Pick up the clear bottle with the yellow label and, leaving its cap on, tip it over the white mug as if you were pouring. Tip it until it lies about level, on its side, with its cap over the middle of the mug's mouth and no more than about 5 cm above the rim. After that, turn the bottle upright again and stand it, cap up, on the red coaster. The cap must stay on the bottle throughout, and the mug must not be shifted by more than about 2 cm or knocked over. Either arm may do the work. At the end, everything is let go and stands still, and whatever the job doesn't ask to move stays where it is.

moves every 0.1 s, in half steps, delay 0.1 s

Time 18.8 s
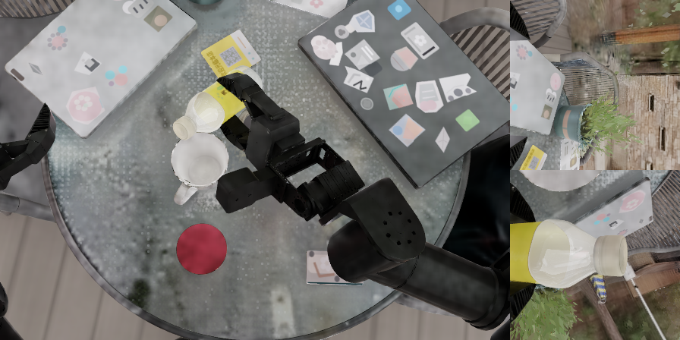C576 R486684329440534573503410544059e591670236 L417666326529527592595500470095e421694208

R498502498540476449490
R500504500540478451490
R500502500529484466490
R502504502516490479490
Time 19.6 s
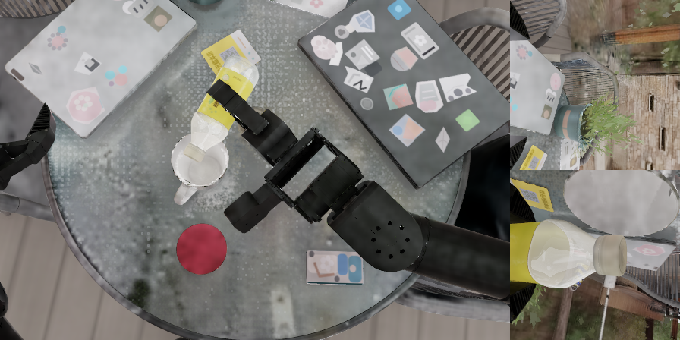C576 R486684329440534572463408513059e596661242 L417666326529527592595500470095e421694208

hold
R500500500493506511490
R500500500483510519490
R496498496473516534490
R498492500464522547490
R498496498458524554490
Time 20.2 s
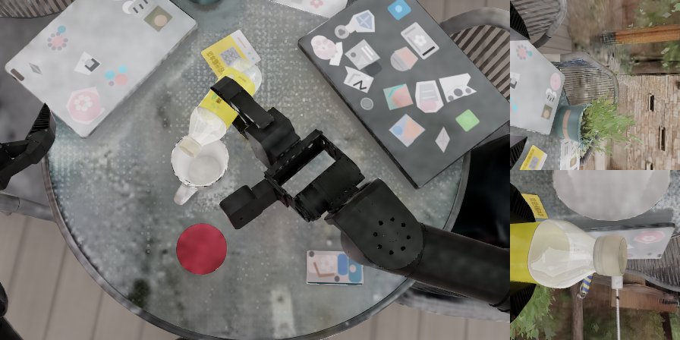C576 R486685329441535572482407530059e594664240 L417666326529527592595500470095e421694208

R500494500458526556490
R498494498458526554490
R500494500458526554490
R500494500462524549490
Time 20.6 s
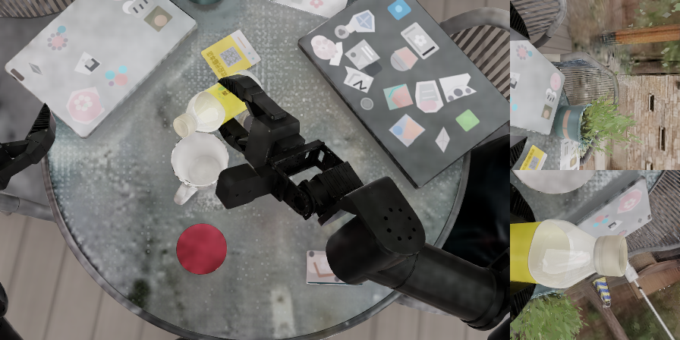C576 R486685329440535572524422558059e588674234 L417666326529527592595500470095e421694208

R502496502465522545490
R500482498475514534490
R502472498480510526490
R497446482484504523490
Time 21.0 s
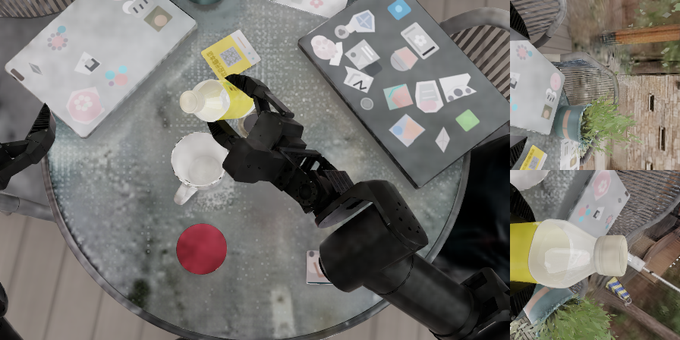C576 R486682329440535572553450569059e579683228 L417666326529527592595500470095e421694208

R491428467484500523490
R483422441484496523490
R478428420484492523490
R477452418485490519490
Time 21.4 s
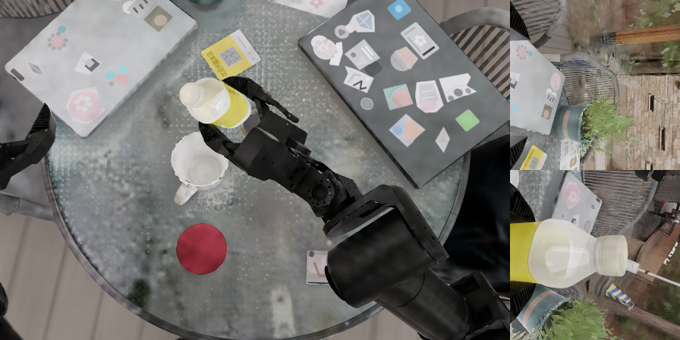C576 R483671320434534567557466575059e574685227 L417666326529527592595500470095e421694208

R482472427487490515490
R482484429487488513490
R489488457493494509490
R491498457493494509490
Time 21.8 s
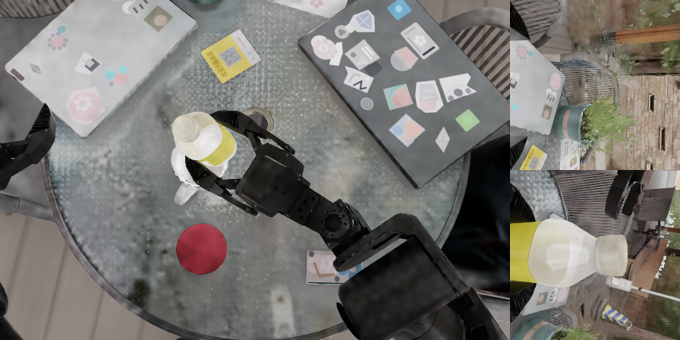C576 R479666304425533558554480582059e571688221 L417666326529527592595500470095e421694208

R485506441489488511490
R482510429485486513490
R491504457493492509490
R489514459493492507490e520502470
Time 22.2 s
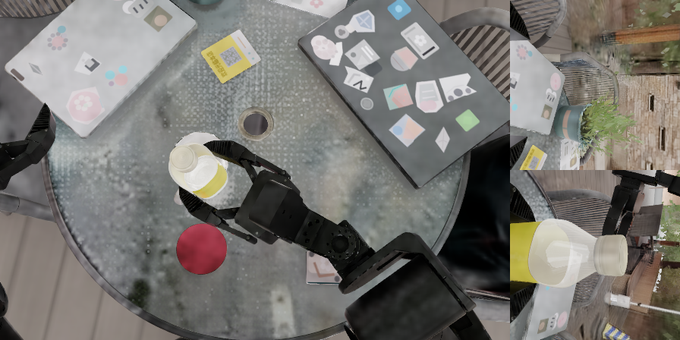C576 R476667293419532549549490587059e571690214 L417666326529527592595500470095e421694208

R486528447491488507490e531500461
R489536441489486507490
R493522460492490505490
R493530468496490504490
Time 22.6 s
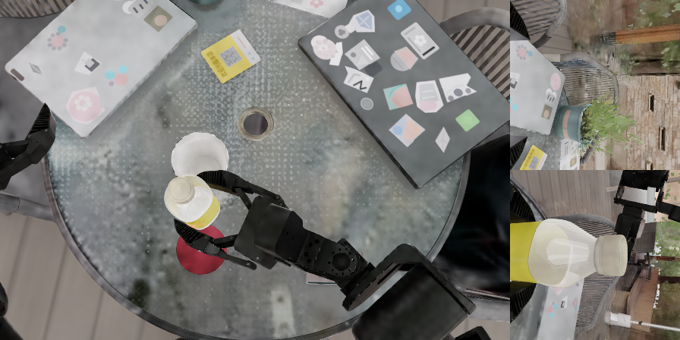C576 R474672284414531540542497591059e575690208 L417666326529527592595500470095e421694208

R489544461498484504490
R490566453494482502490
R494542472496490500490
R497548482498494498490
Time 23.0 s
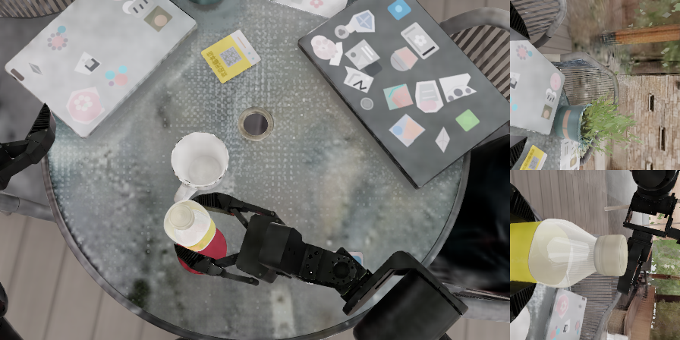C576 R472682276410530530532500595059e582689200 L417666326529527592595500470095e421694208

R495556482500494500490
R496568478496494500490
R497550482
R499540490
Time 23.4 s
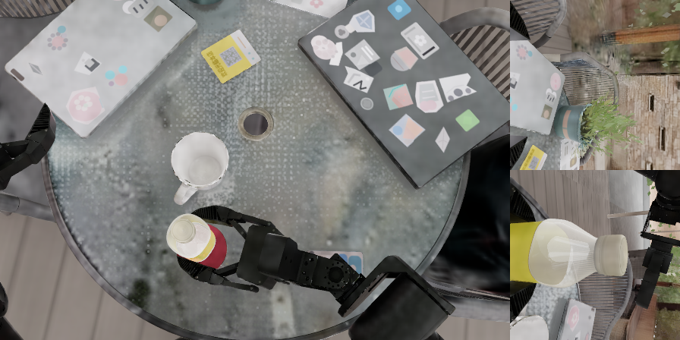C576 R471692273408529527528500596059e584687196 L417666326529527592595500470095e421694208

R498534494
R500530496
R500524498
R500520498
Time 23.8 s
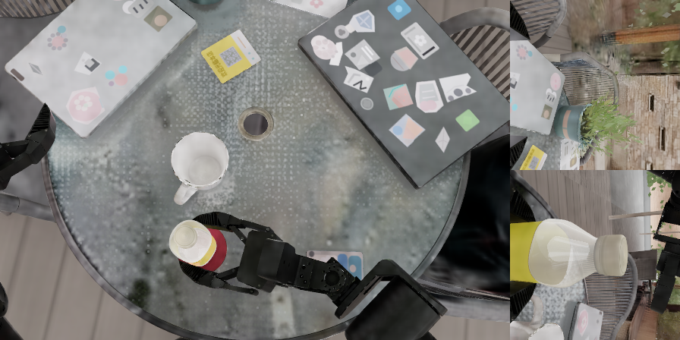C576 R471697272408529527528500596059e585687194 L417666326529527592595500470095e421694208

R500518498
R500516498
R500516498
R500516498
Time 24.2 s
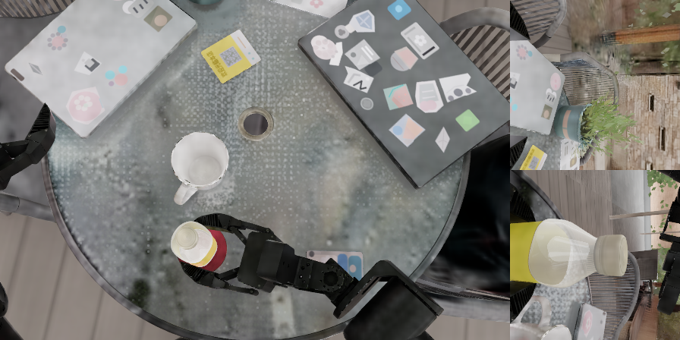C576 R471700272408529527528500596059e585687194 L417666326529527592595500470095e421694208

R500510498
hold
hold
hold
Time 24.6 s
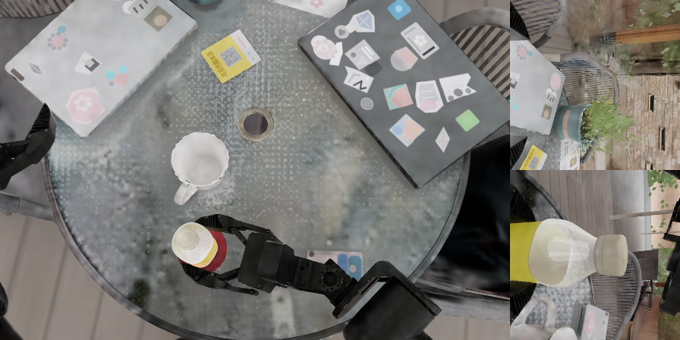C576 R471702272408529527528501596059e585687193 L417666326529527592595500470095e421694208

hold
R500500500500498500536
R500500500500498500536
R500500500500500500533
R500500500500500500518
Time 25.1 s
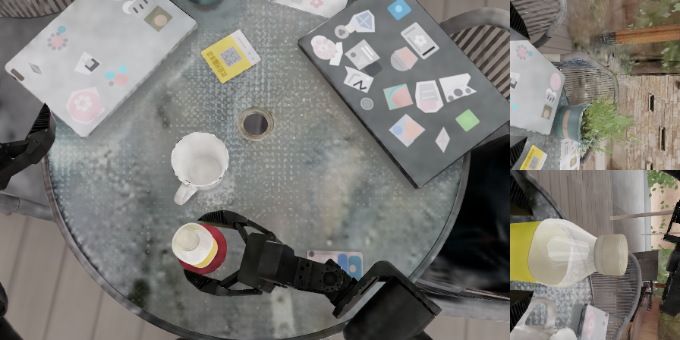C576 R471702272408529527528501596083e585687193 L417666326529527592595500470095e421694208

R500500500500500500506
hold
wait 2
R510496497
R522492494
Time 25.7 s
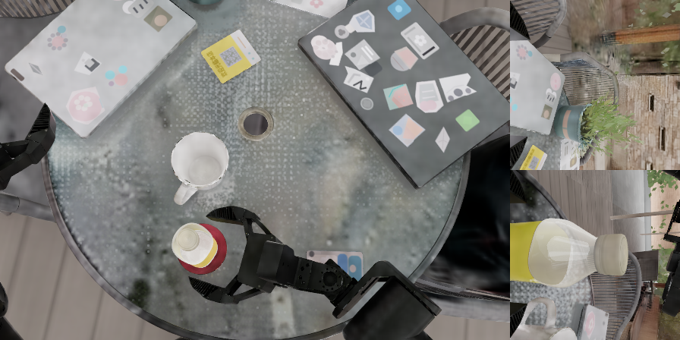C576 R471702272408529526528501596095e586686193 L417666326529527592595500470095e421694208

R545476488
R565460483
R565444485
R557436485
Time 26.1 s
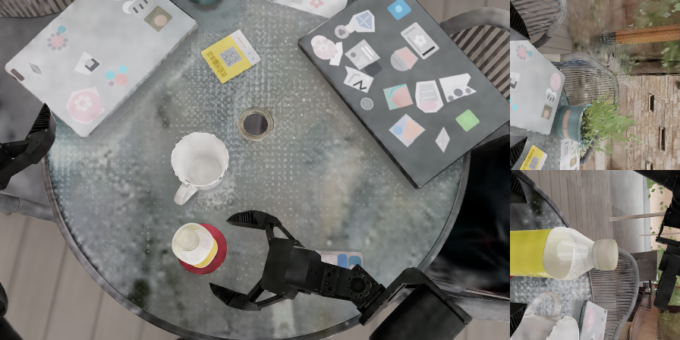C576 R480696269408529526528501596095e593682189 L417666326529527592595500470095e421694208

R537448491
R522466496
R508486499
R502494500
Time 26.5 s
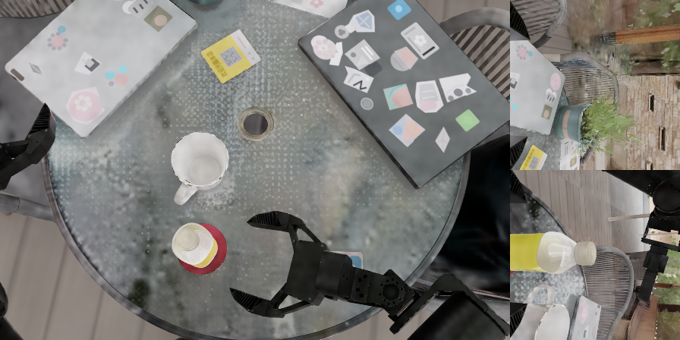C576 R487687267408529527528500596095e598678187 L417666326529527592595500470095e421694208

hold
hold
hold
hold
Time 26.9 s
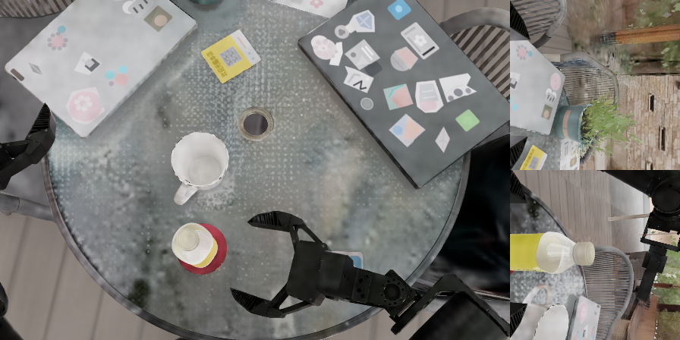C576 R487687267408529526528500596095e598678187 L417666326529527592595500470095e421694208

hold
hold
hold
hold
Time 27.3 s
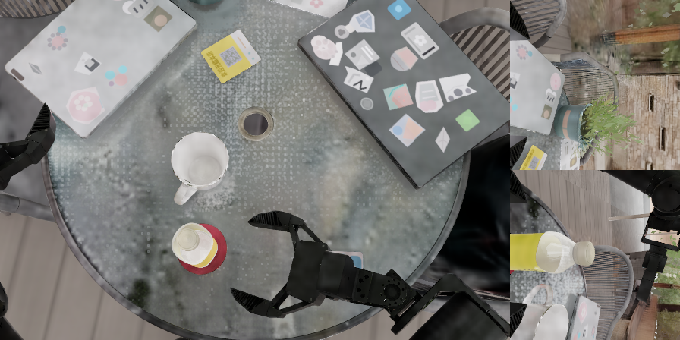C576 R487687267408529527528500596095e598678187 L417666326529527592595500470095e421694208

hold
hold
hold
hold
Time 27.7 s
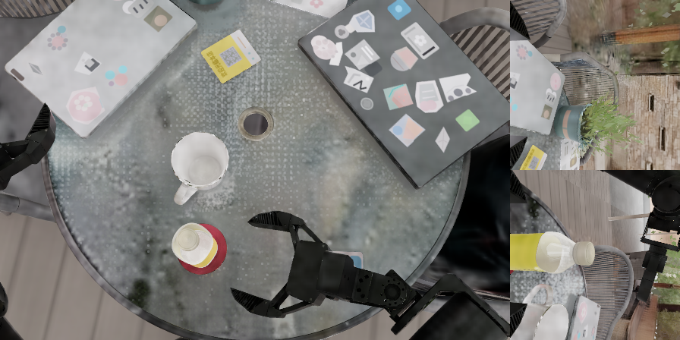C576 R487687267408529527528500596095e598678186 L417666326529527592595500470095e421694208

hold
hold
hold
hold
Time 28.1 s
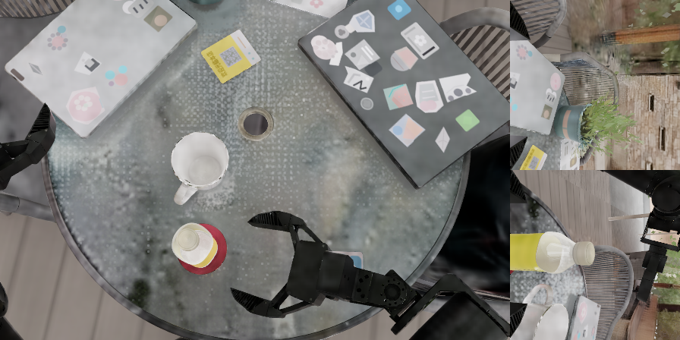C576 R487687267408529527528500596095e598678186 L417666326529527592595500470095e421694208

done
